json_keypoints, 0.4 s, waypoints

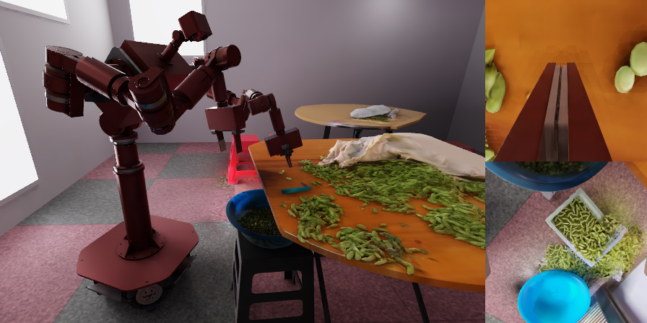R 406 -147 169, 18 2 -98, 90 -41 15, 74. L 566 119 38, 28 13 -95, -86 -41 -31, 0. Camera 738 -924 428, -33 88 -34, 94 35 0
{"right": {"points": [385.2, -149.7, 287.2, 364.2, -127.3, 162.1, 448.4, -166.2, 176.2]}, "left": {"points": [532.5, 103.1, 151.8, 557.9, 114.8, 34.7, 575.1, 123.0, 40.9]}}

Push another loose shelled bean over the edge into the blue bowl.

{"right": {"points": [385.2, -147.5, 283.5, 363.4, -125.4, 158.4, 447.9, -164.3, 172.2]}, "left": {"points": [527.6, 105.5, 131.8, 552.3, 118.6, 14.7, 569.0, 127.7, 20.9]}}
